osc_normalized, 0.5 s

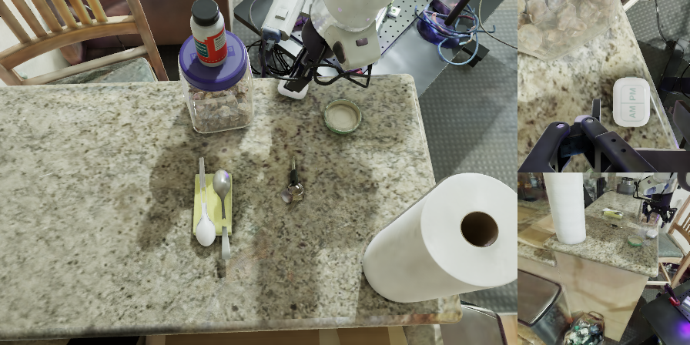R 399 120 67, 12 -28 -95, -93 -36 -2, 69. Camera 792 382 733, -26 -25 -93, -67 74 0

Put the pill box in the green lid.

[0.003, -0.002, 0.000, 0.000, 0.000, 0.000, -0.60]
